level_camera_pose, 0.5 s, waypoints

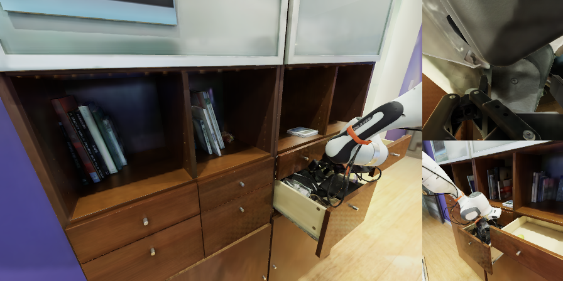R 511 481 748, -13 89 44, -99 -9 -10, 75. Camera 309, -2 34 94, 100 6 0
R628620437487589544401491490075

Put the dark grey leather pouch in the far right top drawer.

R628620437487589544401491490021
